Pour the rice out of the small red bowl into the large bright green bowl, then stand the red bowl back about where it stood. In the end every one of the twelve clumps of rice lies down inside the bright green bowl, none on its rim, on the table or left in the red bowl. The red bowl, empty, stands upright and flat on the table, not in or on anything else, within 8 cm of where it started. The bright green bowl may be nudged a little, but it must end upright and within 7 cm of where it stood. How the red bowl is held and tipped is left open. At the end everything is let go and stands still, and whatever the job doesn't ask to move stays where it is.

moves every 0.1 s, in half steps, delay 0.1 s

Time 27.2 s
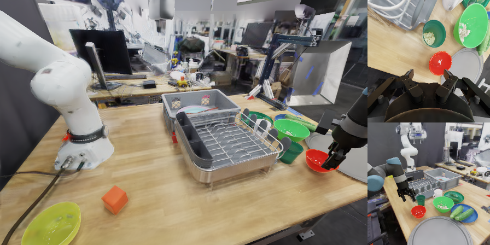C533 R630599343519596520567472569085

hold
hold
hold
hold
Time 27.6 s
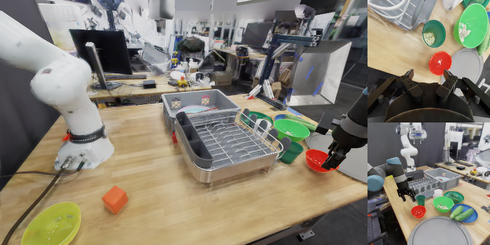C533 R630599343519596520567472569085

hold
hold
hold
hold
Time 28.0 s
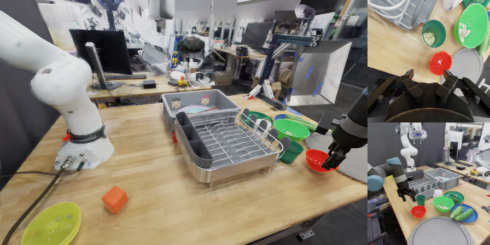C533 R630600343519596520567472569085

done
